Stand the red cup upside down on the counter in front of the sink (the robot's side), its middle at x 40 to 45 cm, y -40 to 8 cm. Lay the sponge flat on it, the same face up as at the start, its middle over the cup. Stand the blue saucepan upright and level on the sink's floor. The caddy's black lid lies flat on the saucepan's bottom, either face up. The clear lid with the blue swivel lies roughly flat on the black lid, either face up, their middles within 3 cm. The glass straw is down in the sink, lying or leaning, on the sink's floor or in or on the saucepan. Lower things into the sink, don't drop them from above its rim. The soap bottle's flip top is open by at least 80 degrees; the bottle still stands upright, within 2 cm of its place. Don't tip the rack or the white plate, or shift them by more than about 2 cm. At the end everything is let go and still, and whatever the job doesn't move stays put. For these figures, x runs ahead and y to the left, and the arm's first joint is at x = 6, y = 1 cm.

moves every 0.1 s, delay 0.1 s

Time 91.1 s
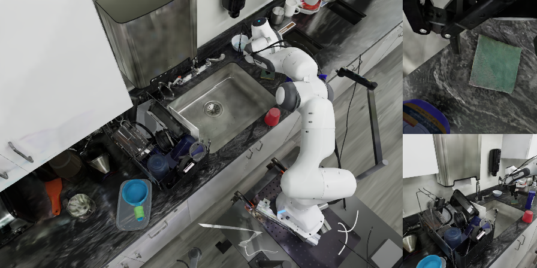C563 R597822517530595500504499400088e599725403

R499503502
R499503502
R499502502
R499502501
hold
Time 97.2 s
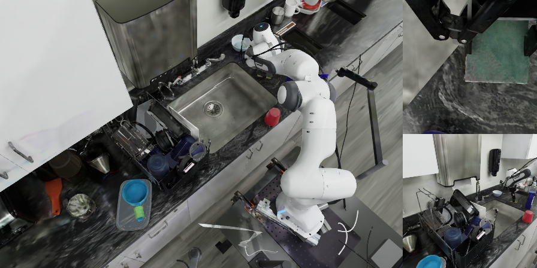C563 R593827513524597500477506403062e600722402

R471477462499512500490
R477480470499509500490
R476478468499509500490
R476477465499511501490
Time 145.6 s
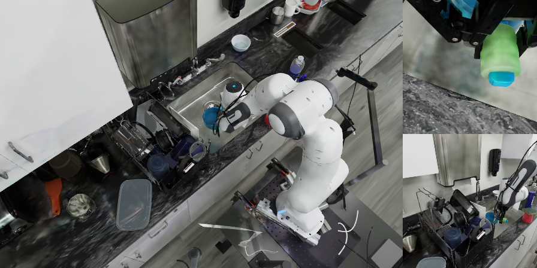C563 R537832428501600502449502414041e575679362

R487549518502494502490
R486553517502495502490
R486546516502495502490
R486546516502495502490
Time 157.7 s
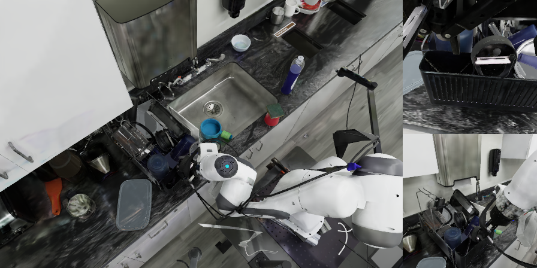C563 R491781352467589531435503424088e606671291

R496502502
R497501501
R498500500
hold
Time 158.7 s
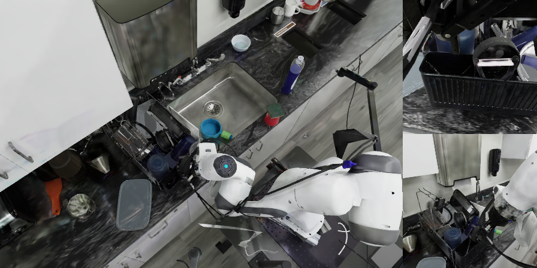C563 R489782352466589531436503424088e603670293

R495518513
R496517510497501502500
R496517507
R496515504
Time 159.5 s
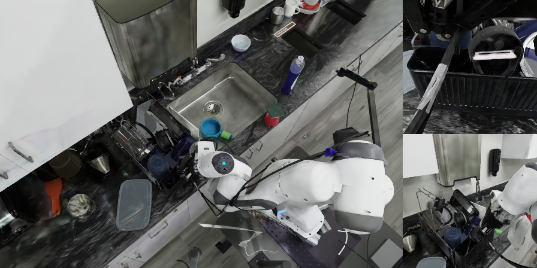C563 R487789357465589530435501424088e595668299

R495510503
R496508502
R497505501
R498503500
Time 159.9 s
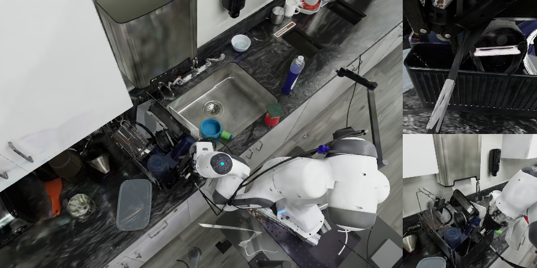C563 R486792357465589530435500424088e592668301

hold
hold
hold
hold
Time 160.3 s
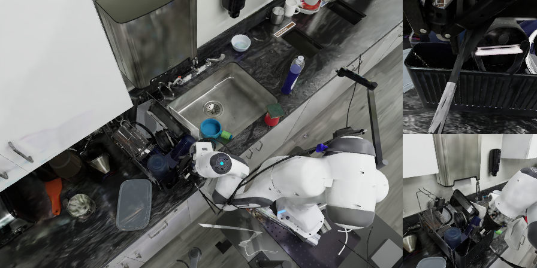C563 R485792357465589530435500424088e591668301

hold
R501500501500500500460
R501500500500500500460
R501500500500500499460
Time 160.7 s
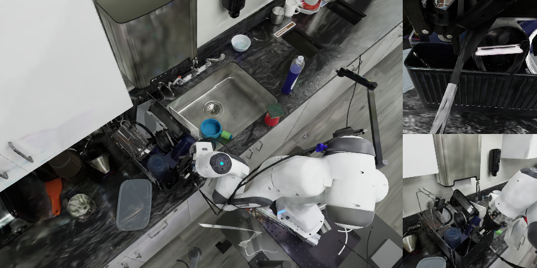C563 R485792357465589530435500424080e591668301

R501500500500500499460
R501500500500500499460
R501500500500500500460
R501500500500500500460
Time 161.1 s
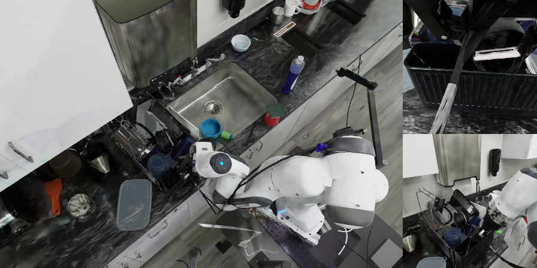C563 R485792357465589530435500424059e591668302

R501500500500500500460
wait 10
R502486499
R503471498
R504455498
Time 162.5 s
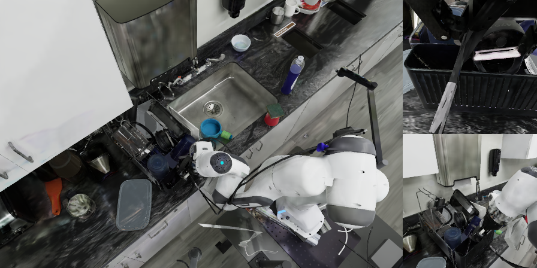C563 R486790357465589529434499425059e594668301

R504443498
R503433506498499500490
R503427515495499500490
R505427528490501499490
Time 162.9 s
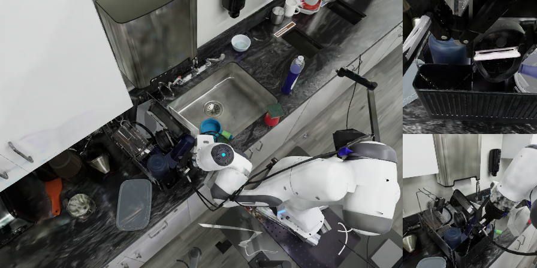C563 R487775359466590527433497425059e604668298

R506431538486503499490
R507445541483505499490
R507459539482507498490
R505472533484507498490
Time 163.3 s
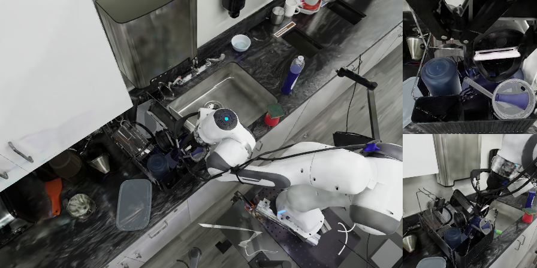C563 R490758370468593518429489431059e609668298

R504480534484509497490
R504484536483510497490
R502487530485509498490
R503487533484511498490
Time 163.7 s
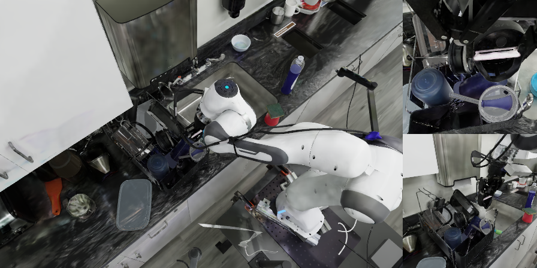C563 R495752382473596506421481442059e605666305

R504488535482513497490
R502489528485511498490
R503492533484513497490
R504495535483515497490
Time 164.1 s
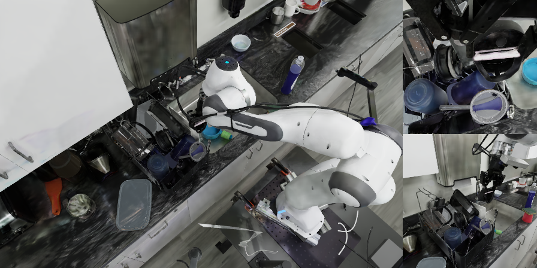C563 R499750391476597495414476454059e601665314

R506501539481518496490
R507506544480519495490
R503505533485514496490
R501512531486513496490
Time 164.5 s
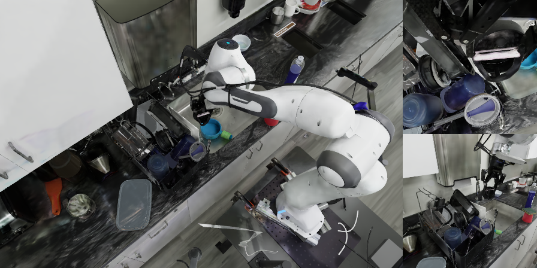C563 R503752402478596483407474474059e596664325

R501518530486514495490
R501516525488513496490
R502522526488513496490
R502527525489512495490
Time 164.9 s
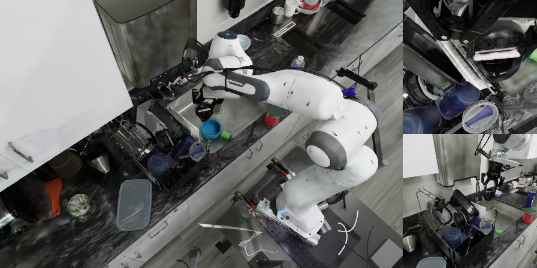C563 R504758409478595476404475488059e592665335

R503532525488513495490
R501523519491510496490
R500525520491510496490
R500527521492511496490
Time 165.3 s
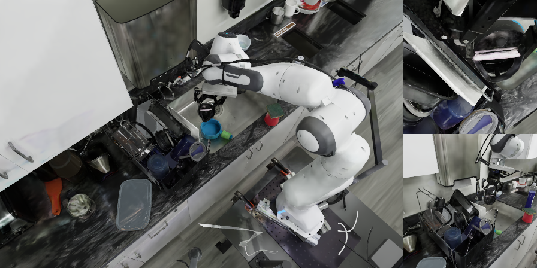C563 R506770415479592468402479503059e589668346

R501532523491512495490
R500526521493510496490
R500529523493510497490
R499531525493511497490
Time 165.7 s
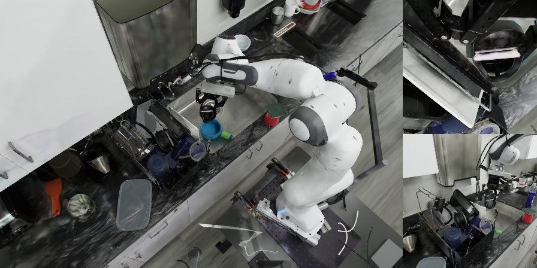C563 R507778419480591463402484513059e587671354

R500535527492513496490
R498527524493510497490
R498529525493511497490
R498531526493512497490
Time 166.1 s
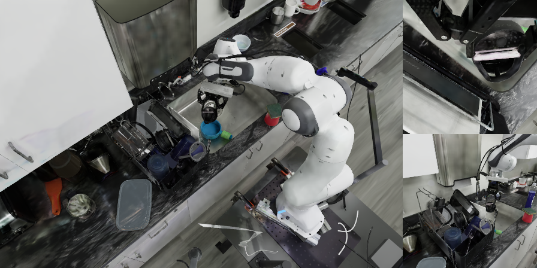C563 R509790424479588458404490525059e584677364

R498535527492513496490
R497527523493511498490
R497529524493511498490
R497531525492512498490
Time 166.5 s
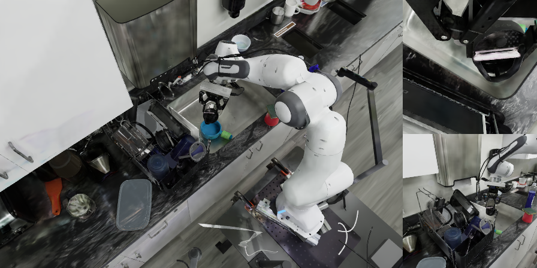C563 R511801429479586454406496535059e582684373

R497534527491514497490
R495526523492512498490
R495528523491512499490
R494529523490512499490
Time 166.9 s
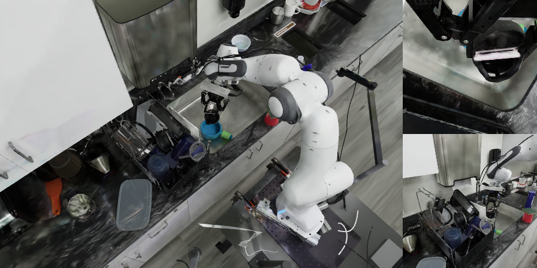C563 R512812435478584451411503545059e580692381

R496532524489513499490
R495524520491511499490
R495528518492510500490
R494530517492509500490
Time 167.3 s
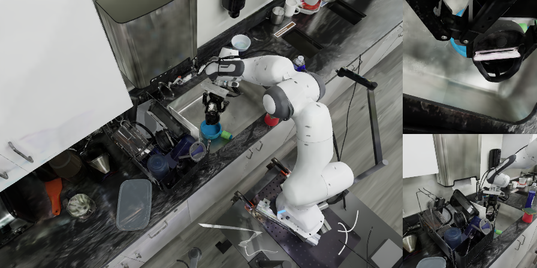C563 R514823440476582447416509553059e578701388

R493532516492509500490
R493534514494508501490
R493533511495506501490
R492529509496505502490
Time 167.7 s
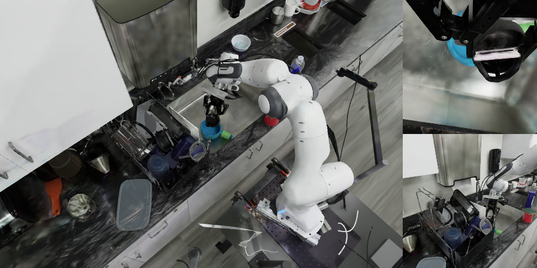C563 R514835442475579445419513557059e577710393

R491523509498504502490
R490512509499504502490
R491508509499503502490
R491506509500503503490
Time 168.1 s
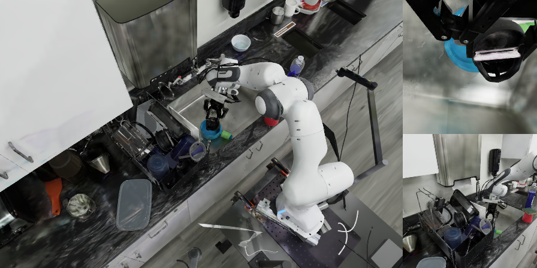C563 R514842442474578444419515557059e576716395

R491506508500503503490
R492507507500503502490
R492507507500503503490
R491506507500503503490
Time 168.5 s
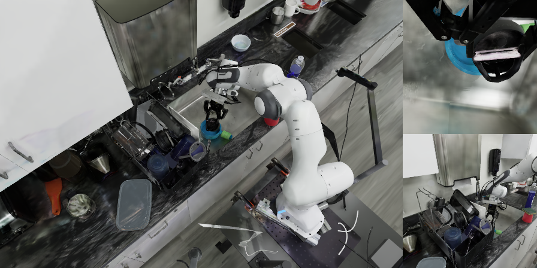C563 R514845443474578444420515558059e576718396

R491506507500502503490
R491504507500502503490
R491501507500502503490
R491499507500502503490
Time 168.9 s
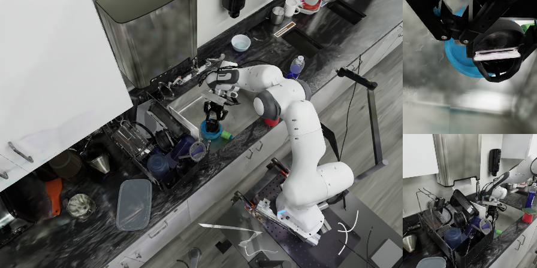C563 R514848443474578443420515558059e576720397

R491497507500502503490
R492496507500502503490
R492495506500502503490
R492495506500502503490
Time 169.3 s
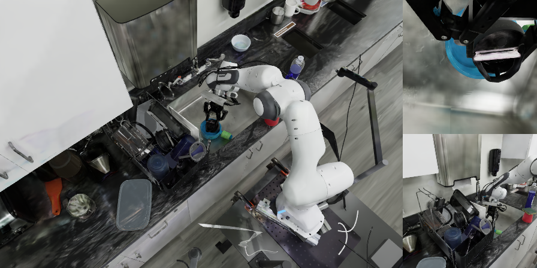C563 R514849443474578444420515558059e576721397

R493495505
R495497503
R497498501
hold
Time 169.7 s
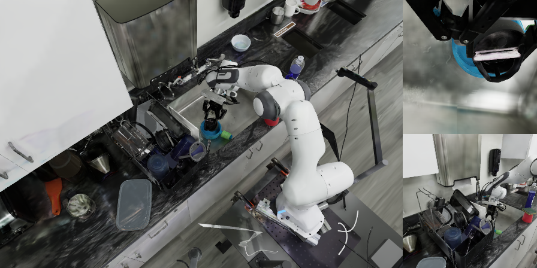C563 R512847445471578444421513560059e576722397

hold
hold
hold
hold
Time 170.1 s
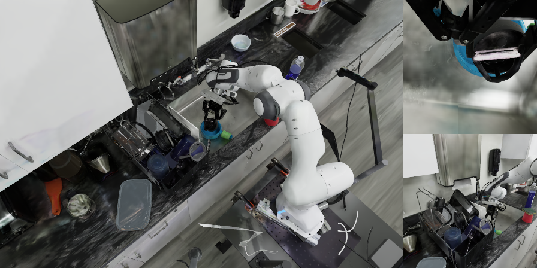C563 R512848445471578444421513560059e576722397

hold
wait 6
R502511498
R502520497
R502521497
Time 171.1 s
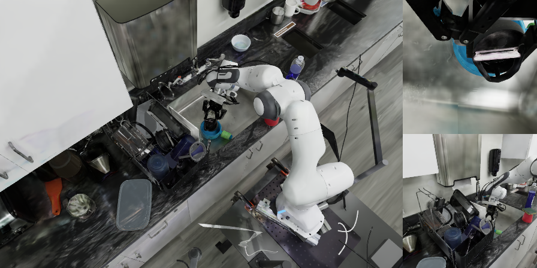C563 R512848444471577443421513559059e576723398

R502523499
R501523502
R500517505
R500517506
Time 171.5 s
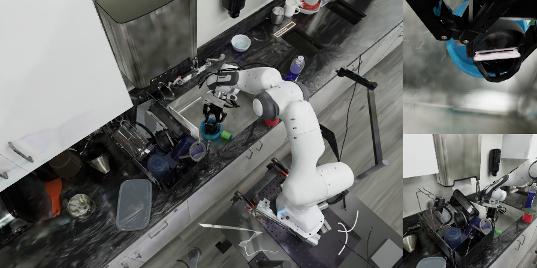C563 R513853442471576442420514559059e576725398

R499516506503500499490
R499516506503500499490
R499513506503500499490
R499516505503501499490
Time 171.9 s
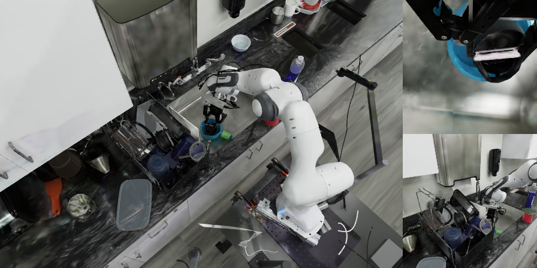C563 R513855442471576442420514559059e576727399

R500519505503501499490
R500522505503501499490
R499523505503501499490
R499522505503501499490
R499521504503501499490
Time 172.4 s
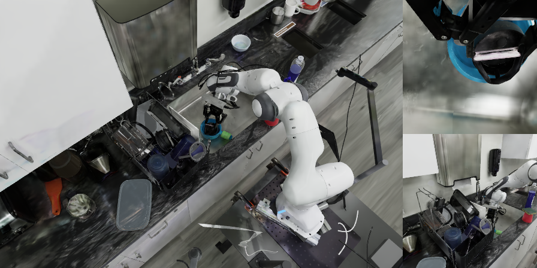C563 R513856442471576442420514559059e576728399

R499520504503501499490
R499519504503501498490
R499517504503501498490
R499514503
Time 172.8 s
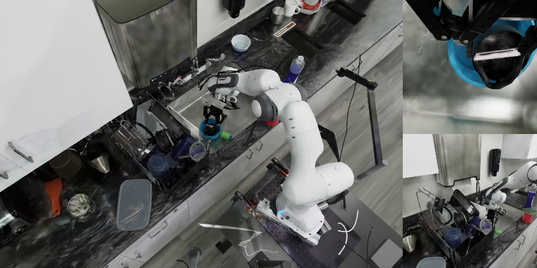C563 R513859443470576443421514559059e575730399

R499509502
hold
R500494502
R502491503
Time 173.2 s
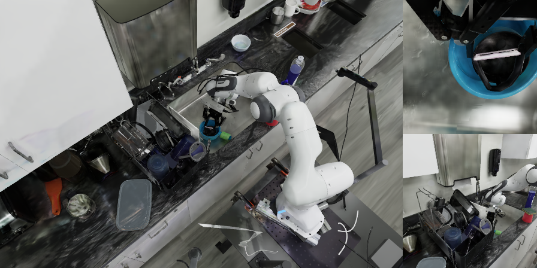C563 R512863443471578444421513560058e574732399

R503491501
R504492498
R504493496
R503494495
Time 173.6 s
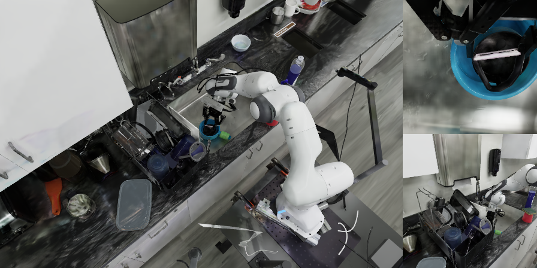C563 R512862444471578445421512560058e574732399

R502496496
R502498496
R502499496
R501500497
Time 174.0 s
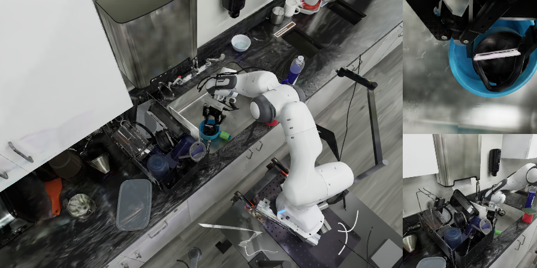C563 R513861444471578444421513559058e574731399

R501500498
hold
hold
hold
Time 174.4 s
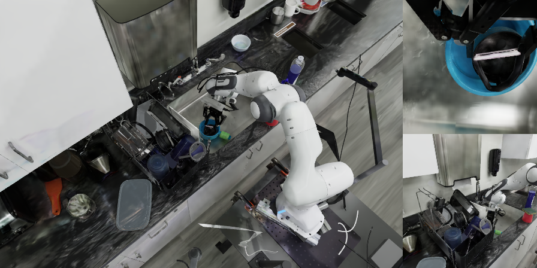C563 R513861443472578444421514559058e574731399

hold
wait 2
R499501501500500501518
R499501501500500501518
R499501501500500501518
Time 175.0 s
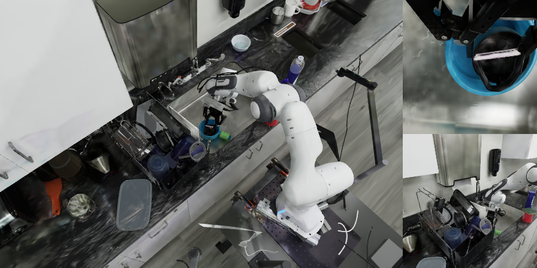C563 R513861443472578444421514559064e574731399

R499501501500500501511
R500486501
R500471501
R500448498501500500500
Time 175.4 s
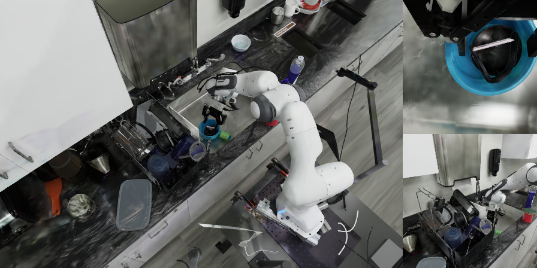C563 R513860443472578444421514559076e574729399

R500430493
R500420482501500499460
R500417472503499499460
R499419462504499499462
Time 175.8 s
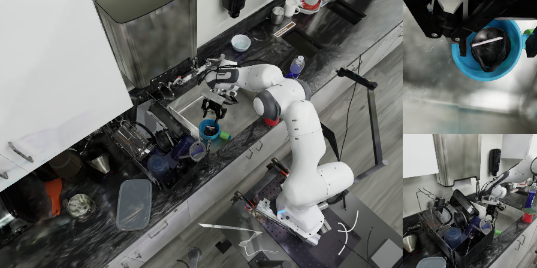C563 R512840444472580447420512559063e576714394

R499423455506498499472
R498427453508499498482
R498429453509499498492
R498430454509500499500
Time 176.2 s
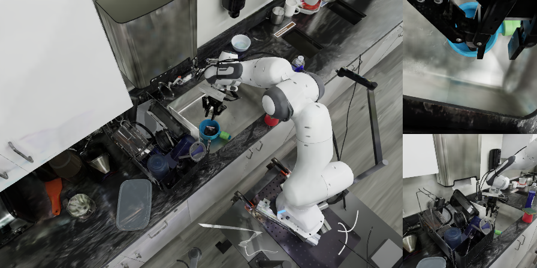C563 R511821435475583450419510557035e578696383

R498430455510500499500
R497430457510500500500
R497430458510500500500
R496430459510500500500
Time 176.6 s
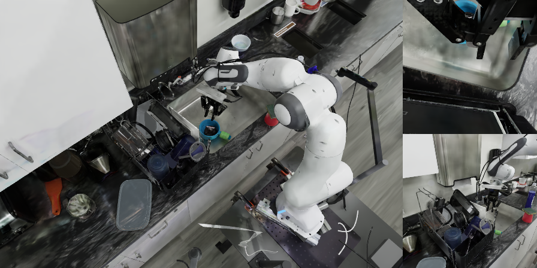C563 R510800423477587457417506556035e582679366

R495430460510499500500
R492433457511499499500
R490435453511498497500
R487449452510497495500
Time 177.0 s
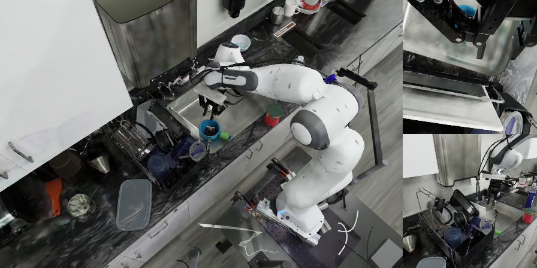C563 R508780412478591466417500555035e588669348

R485461453510497494500
R483472456509497493500
R488484470506498495500
R484492472506498494500
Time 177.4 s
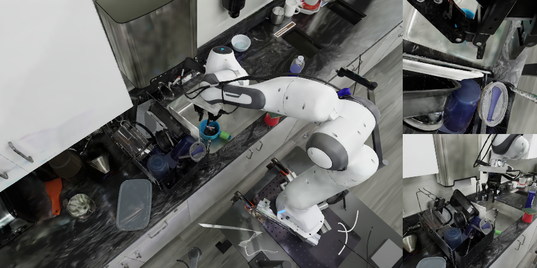C563 R503768398484596475415499553035e592665333

R479498472506499494500
R473501467507499493500
R475501474505499495500
R473504474504501496500
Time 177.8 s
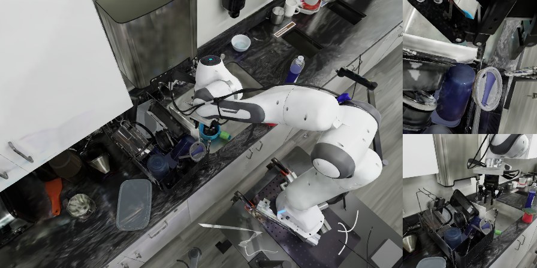C563 R498767387492598481414503551035e593665328

R472507475502503497500
R470509474502504498500
R468515474499506500500
R468518478497508502500
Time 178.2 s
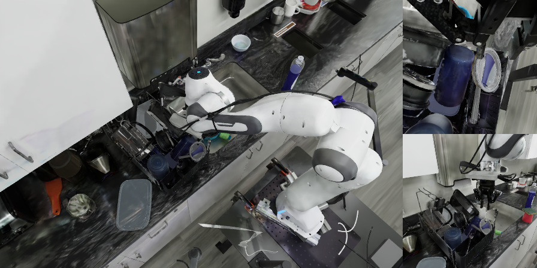C563 R493769379495599484416505554035e591665327

R471519483495509503500
R473517486494509504500
R476512489494507504500
R477509490494506504500
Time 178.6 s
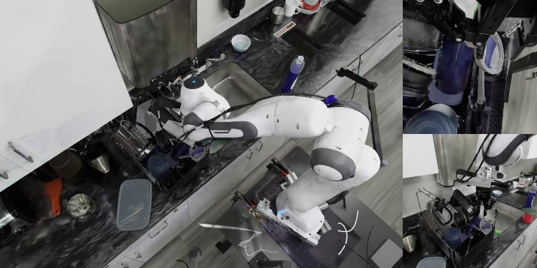C563 R489775374493598482421506561035e590665329

R478507490495505504500
R478506490495505504500
R479506491496504504500
R479506491496504503500
